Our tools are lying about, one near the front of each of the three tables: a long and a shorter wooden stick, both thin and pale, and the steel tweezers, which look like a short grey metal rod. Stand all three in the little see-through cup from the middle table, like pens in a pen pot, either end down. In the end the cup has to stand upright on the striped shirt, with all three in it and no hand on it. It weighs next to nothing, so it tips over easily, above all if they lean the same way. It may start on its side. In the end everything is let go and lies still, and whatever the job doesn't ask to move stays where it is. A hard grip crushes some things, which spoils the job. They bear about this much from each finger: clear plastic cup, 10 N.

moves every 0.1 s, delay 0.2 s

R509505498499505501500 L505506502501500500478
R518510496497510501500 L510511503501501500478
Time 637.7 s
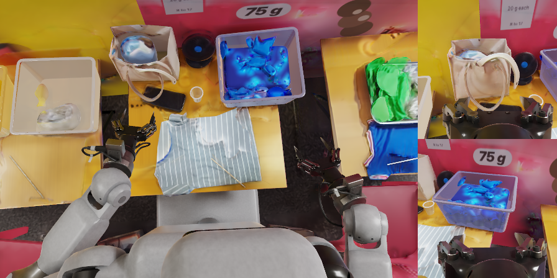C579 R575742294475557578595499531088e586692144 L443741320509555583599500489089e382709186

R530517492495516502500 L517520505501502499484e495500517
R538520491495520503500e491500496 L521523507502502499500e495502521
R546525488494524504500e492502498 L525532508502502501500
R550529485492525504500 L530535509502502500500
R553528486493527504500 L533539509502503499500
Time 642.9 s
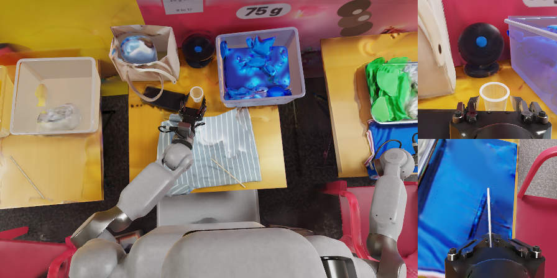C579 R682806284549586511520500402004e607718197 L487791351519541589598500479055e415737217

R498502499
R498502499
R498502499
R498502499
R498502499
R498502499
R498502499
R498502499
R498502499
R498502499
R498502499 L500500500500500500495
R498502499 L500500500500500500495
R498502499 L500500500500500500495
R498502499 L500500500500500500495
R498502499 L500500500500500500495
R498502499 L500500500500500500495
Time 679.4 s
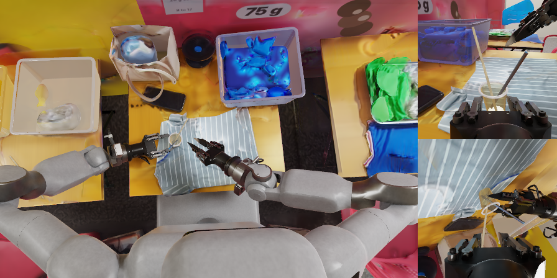C579 R485768297428545553430457442029e619697246 L469791303589535529530501405042e374685250

R507495486
R502499493e502500493
R499500498e500502495
hold
hold
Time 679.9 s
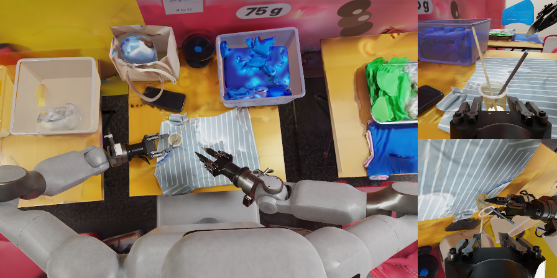C579 R489766291428545553430457443029e624692241 L469791303589535529530501405042e374685250

hold
L500500500500500500524
L500500500500500500524
L500500500500500500518
L500500500500500500505
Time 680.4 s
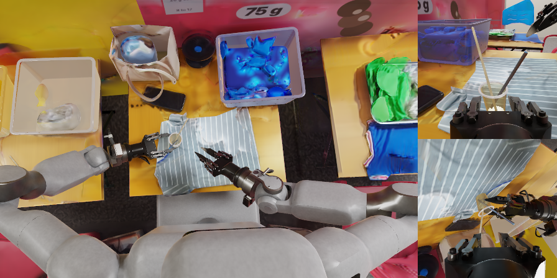C579 R489766291428545553431457442029e624692240 L469791303589535529530501405062e374684250

hold
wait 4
L490495497
L481490494
L468484492
L463480490e479487464
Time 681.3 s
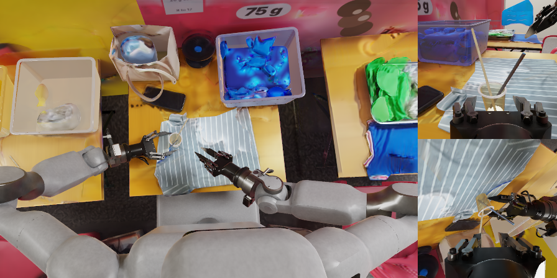C579 R489766291428545553431457442029e624692240 L465789302589535529530501405066e372682246

L452482489502501505500e477481457
L447484489504502510500
L442488489506505516500
L440489490507507520500
L438490492508507522500e488470457
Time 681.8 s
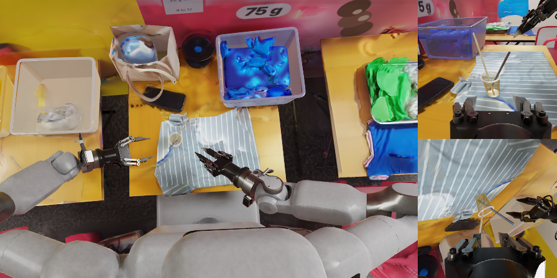C579 R489766291428545553431457442029e624692240 L441783294585546525524508403066e363671229

L438490492508507522500e491474457
L437493492508508521500
L437496492508509521500
L436497496508510522500
L436498497508511522500
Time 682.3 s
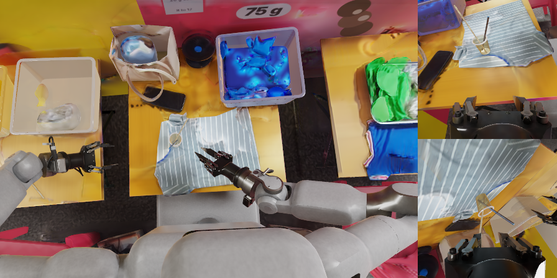C579 R489766291428545553431457442029e624693240 L409781287564574521502526403066e360658211

L436500498508512522500
L436502499508513522500
L435502499507512521500
L435501498506511520500
L434501497505511520500
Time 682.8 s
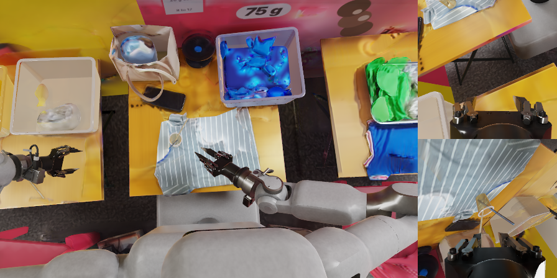C579 R489766291428545553431457442029e624693240 L376783283534592520468531411066e360652202

L434501497504511520500
L434500496504510519500
L434500496503510518500
L433500493502509518500
L433501492502508518500e500495504
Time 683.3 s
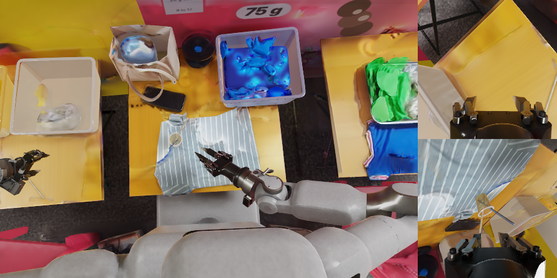C579 R489766291428545553431457442029e624693240 L342783281504597522440520422066e360650199

L438501491501508516500e500495506
L442501490500508515500
L455502494501506512500
L466502495501504509500
L484502496499502504500
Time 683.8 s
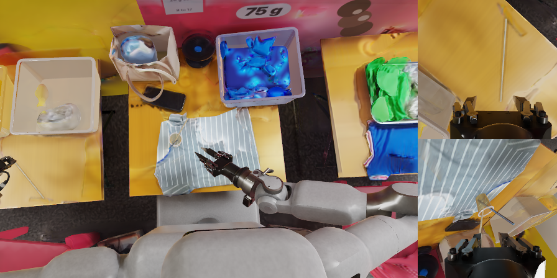C579 R489766291428545553431457442029e624693240 L312783277480595526427503432066e360649200

L495502497
hold
hold
hold
L503511498500500500464
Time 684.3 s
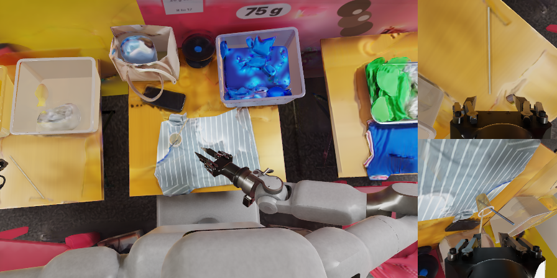C579 R489766291428545553431457442029e624693240 L309784276478594525425500433066e360650201

L507521495500500500464
L514537489500500500474
L516546486500500500492
L517549484
L512546486
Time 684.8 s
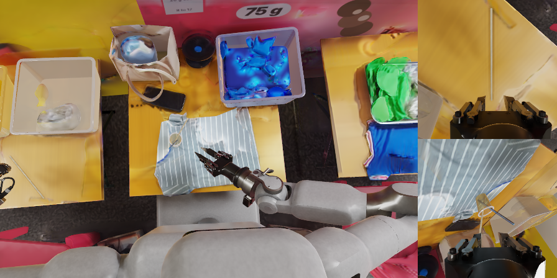C579 R489766291428545553431457442029e624693240 L312796274477593527425501433031e360654205

L505533492
L500523496
L496512499
L498508498
L499506498
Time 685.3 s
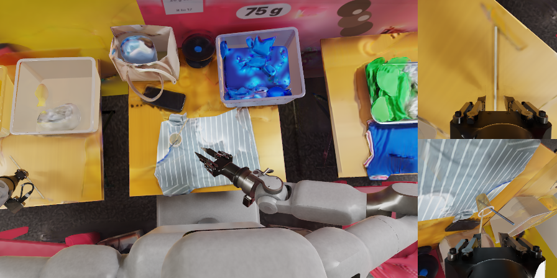C579 R489766291428545553431457442029e624693240 L315810272477594526425501434031e360662212

L500507499
L501505498
L500502498
hold
hold
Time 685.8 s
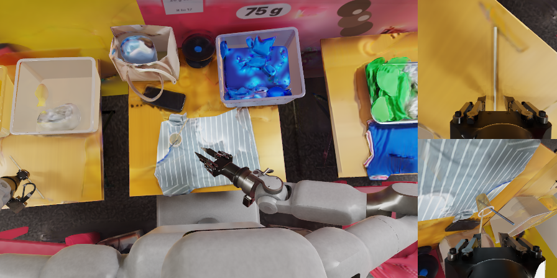C579 R489766291428545553431457442029e624693240 L315812272477594526425500434031e360664214

L500503499499499500469
L500505499499499500469
L501504499500500499481
L501502498
L501502498
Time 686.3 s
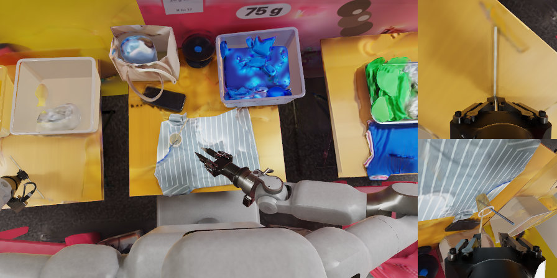C579 R489766291428545553431457442029e624693240 L315813272477594526426501433003e360664214

L501502498
L501502498
L501502498
L501502498
L501502498
L501502498
L501502498
L501502498
L501502498
L501502498
L501490498
L502478497
L511463502500497497498
L523455508501494493498
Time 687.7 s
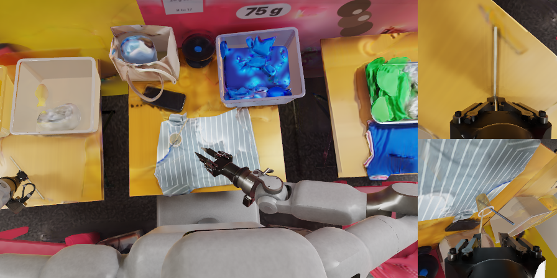C579 R489766291428545553431457442029e624693240 L315810270478594525426500433003e360661212

L544462518502490486498
L557472522502486481498
L564478525503485479498
L561478523502485480498
L561478520501485480498
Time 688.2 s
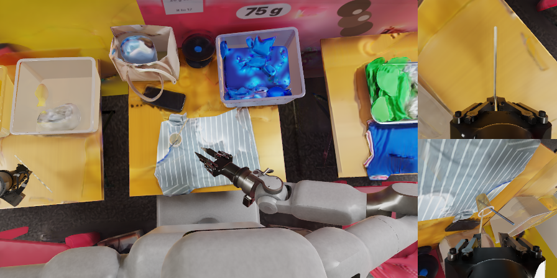C579 R489766291428545553431457442029e624693240 L337794276498597524444518419003e360652204

L562477521501485479498
L561476519501485478498
L560475518501486478498
L559474515500487477498
L559473514499487476498
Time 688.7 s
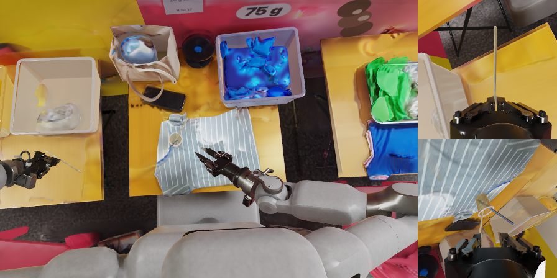C579 R489766291428545553431457442029e624693240 L368784286528592529480535408003e360651202

L557472513499487476498
L558471511499488475498
L559472509497489475498
L559474507495490475498
L562476508494492475498
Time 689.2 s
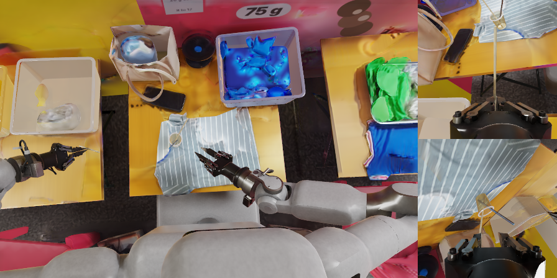C579 R489766291428545553431457442029e624693240 L398769294558572538519534408003e360651202

L562477507494493476498
L563479507492495476498
L564480506491497477498
L564482508490498478498
L565482508490499478498
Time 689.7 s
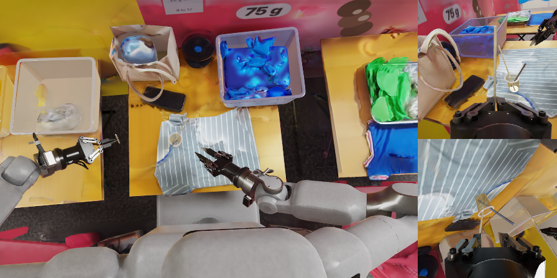C579 R489766291428545553431457442029e624693240 L429757300579546540541509409003e360657208

L561490510492500483498e503533519
L556498512494500488498e505536517
L543501513497499493498
L532505511
L515503506
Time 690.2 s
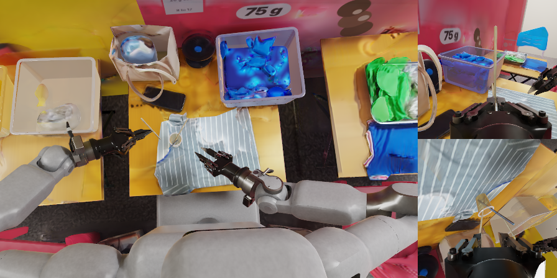C579 R489766291428545553431457442029e624693240 L457753306588528537542487410003e361669217

L506499502
L500499502
L499499502
L499498502
L500498502
L500499501
hold
